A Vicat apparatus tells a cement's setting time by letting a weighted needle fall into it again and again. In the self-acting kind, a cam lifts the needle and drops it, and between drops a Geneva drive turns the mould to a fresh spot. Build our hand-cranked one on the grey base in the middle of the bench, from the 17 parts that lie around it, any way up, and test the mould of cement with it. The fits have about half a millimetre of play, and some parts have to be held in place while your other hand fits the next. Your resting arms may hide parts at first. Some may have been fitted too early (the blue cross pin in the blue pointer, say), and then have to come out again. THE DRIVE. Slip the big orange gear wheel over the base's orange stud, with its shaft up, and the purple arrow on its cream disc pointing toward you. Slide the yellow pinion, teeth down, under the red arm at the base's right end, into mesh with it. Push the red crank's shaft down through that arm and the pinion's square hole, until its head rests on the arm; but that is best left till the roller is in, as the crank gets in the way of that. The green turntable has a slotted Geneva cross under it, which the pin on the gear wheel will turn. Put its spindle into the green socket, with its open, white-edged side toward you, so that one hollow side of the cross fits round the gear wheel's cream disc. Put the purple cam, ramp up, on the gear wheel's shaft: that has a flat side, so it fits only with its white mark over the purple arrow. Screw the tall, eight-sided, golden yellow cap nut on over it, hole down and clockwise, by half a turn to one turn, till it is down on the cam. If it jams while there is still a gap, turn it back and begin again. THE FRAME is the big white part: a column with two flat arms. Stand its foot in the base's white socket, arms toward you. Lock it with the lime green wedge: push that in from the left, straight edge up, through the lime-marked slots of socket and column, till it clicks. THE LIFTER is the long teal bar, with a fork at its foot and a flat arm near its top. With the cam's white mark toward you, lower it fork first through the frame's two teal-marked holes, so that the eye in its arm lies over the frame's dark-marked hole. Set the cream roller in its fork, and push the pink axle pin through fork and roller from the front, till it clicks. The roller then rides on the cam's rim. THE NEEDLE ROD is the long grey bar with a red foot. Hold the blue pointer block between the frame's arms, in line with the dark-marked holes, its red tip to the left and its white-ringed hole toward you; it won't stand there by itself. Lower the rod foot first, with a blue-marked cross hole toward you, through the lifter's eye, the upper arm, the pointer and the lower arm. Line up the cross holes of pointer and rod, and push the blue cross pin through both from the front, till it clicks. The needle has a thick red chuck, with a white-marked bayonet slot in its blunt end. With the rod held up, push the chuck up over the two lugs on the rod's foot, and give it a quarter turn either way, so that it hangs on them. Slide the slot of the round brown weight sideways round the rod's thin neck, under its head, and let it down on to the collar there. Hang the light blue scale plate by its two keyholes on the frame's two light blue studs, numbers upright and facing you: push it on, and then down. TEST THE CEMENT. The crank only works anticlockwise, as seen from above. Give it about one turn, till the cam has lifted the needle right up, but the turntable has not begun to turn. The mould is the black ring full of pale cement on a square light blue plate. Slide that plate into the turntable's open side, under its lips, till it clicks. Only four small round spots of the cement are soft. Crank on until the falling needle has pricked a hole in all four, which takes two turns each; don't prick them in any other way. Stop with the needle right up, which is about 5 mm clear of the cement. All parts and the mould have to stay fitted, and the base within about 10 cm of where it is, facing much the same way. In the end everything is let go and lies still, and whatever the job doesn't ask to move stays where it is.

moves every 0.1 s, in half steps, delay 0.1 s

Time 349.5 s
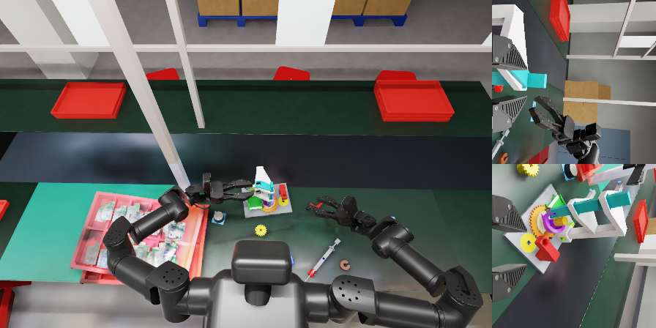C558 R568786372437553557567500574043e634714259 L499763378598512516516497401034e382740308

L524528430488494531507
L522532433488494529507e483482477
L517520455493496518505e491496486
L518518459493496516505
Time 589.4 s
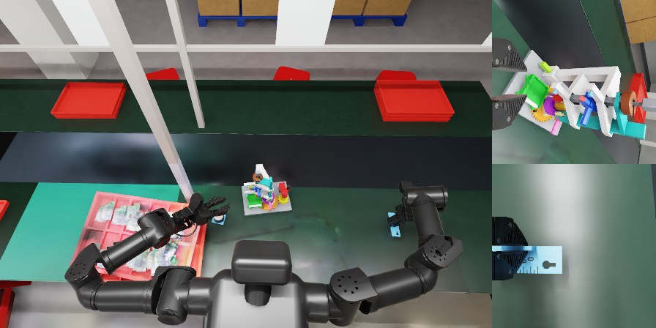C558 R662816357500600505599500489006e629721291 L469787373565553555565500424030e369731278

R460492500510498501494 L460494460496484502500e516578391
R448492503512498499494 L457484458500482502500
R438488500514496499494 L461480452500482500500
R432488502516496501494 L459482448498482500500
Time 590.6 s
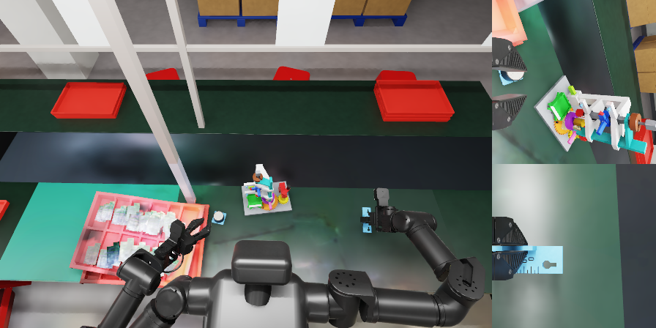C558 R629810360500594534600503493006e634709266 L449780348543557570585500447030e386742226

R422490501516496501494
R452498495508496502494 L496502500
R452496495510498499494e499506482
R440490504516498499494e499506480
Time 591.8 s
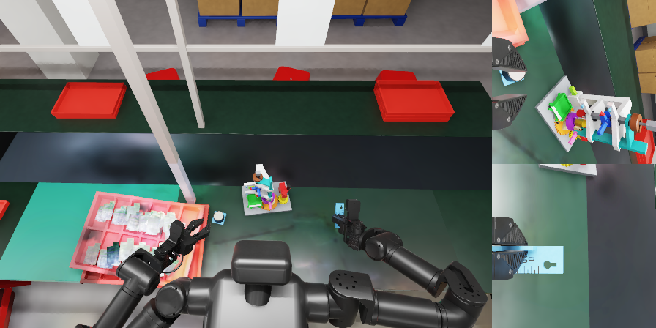C558 R595803363499579561600504497006e634709260 L448780348543557570585500448030e384737226

R418492499516496501494
R444498497510496501494
R446500495508496502494
R436490504514496501494
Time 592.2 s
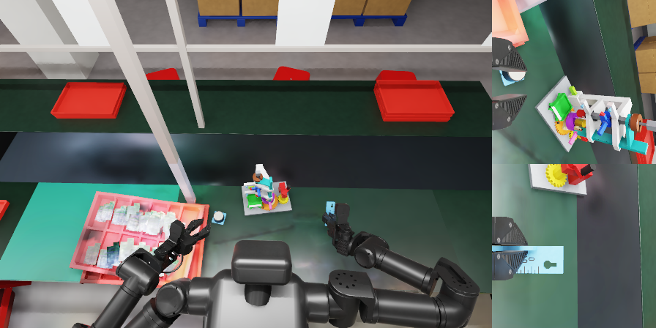C558 R584801364499573569600503498006e634712264 L448780347543558570585500447030e383735227

R416492499514494503494
R446498497508496502494 Le490482507
R444498497508496502494 Le490480507
R436490502516498501494
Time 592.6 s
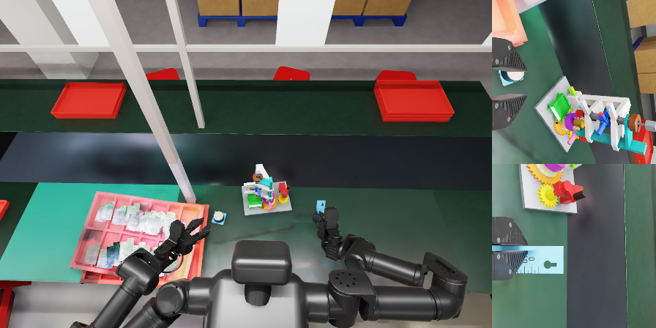C558 R573800364497567574600504501006e634717269 L448780348543557570585500448030e382734227

R416492499516496503494
R446500495508496502494
R444496497508496502494
R436490502514498501494
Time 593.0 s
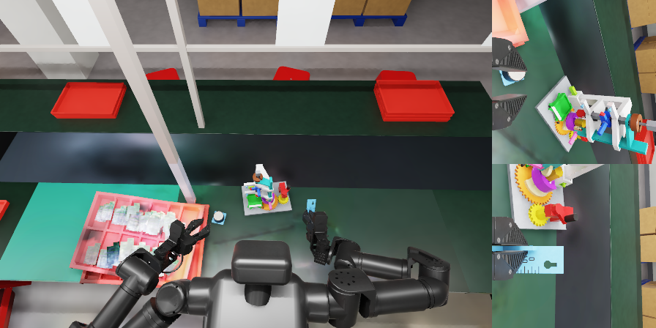C558 R561797365497558582600503502006e632726279 L448780347543558570585500447030e381733227

R418490501516494503494 Le490482507
R450498499508496502494 Le490482507
R448498499510496501494e475532544
R438490504516498501494e463546556
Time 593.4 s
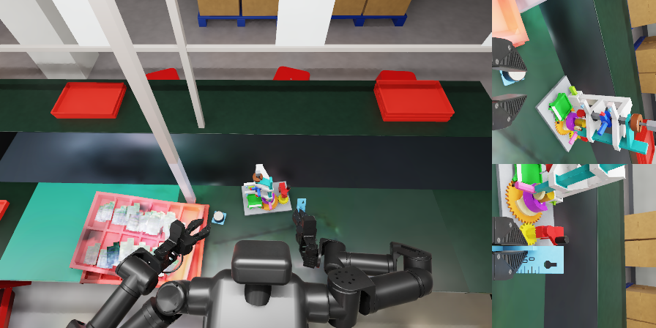C558 R550795366495549587600503504006e627735287 L448780347543558570585500447030e380731228

R418490503516496501494
R448494503510496501494
R446496501510496501494
R438490504514498499494 Le492484506
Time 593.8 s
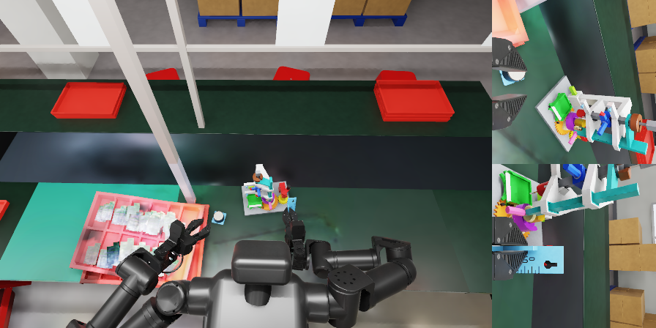C558 R538793367494540591600503505006e620743297 L448780347543558570585500447030e380731228

R418488501516496501494 Le492482506
R450492501510498501494
R448494501510496501494e466544502
R438488506516498501494e454554501
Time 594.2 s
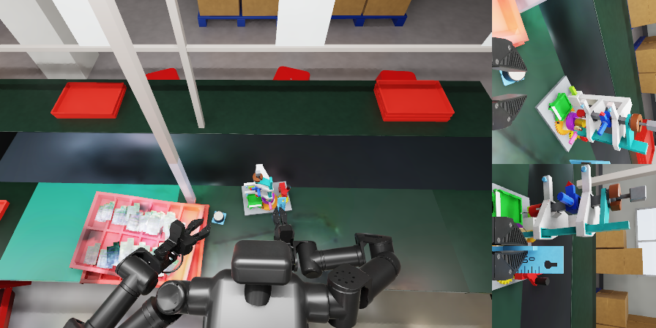C558 R527791368493533594600503507006e612750303 L448780347543558570585500447030e380729229

R424488502516498501494
R452494501510498501494
R450492503510498501494 Le492484506
R438488508516498499494e449550489 Le492484506
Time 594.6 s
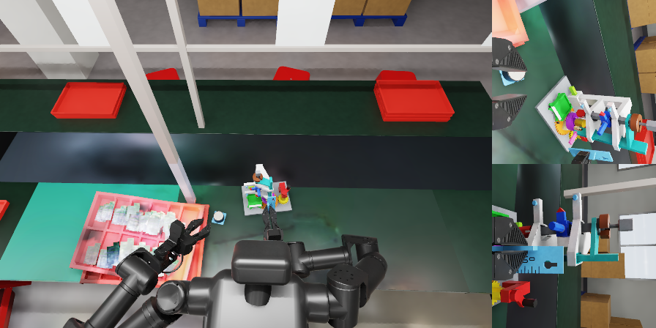C558 R515788369491522597600501508006e602760304 L448780348543557570585500448030e379728229

R422484507518496501494e439558482
R456498503508500502494
R454494505508498502494
R441488512514498501494e447538487
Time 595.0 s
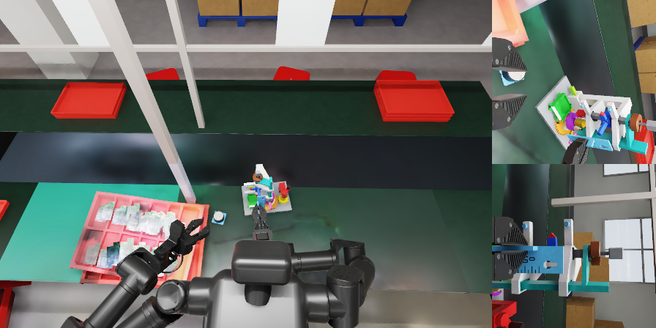C558 R504786370490512599599500510006e592769303 L448780348543558570585500447030e379727229

R432486510516498501494e441542479
R456496505508500502494
R469498516506500502494 Le492484506
R477496525e475518483 Le492484508
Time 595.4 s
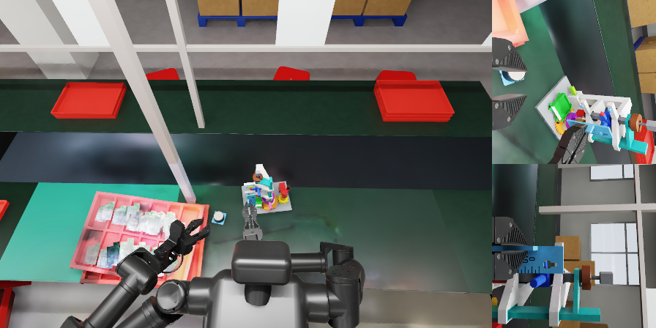C558 R493784372489503599599500511006e583774301 L448780348543557570585500448030e379726229

R481494525504500500494e481520477
R489498519
R489498517502500500494
R487496513
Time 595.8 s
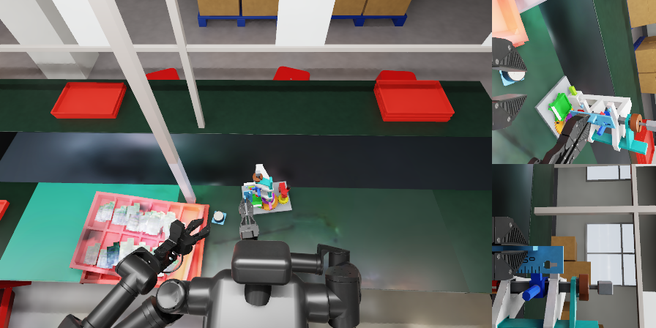C558 R490784377489501599599499511006e579777299 L448780348543558570585500447030e378725230

R489494513e487512483
R489494513502500502494e487514479
R495500510 Le494486508
R492500508502500500494 Le492484508
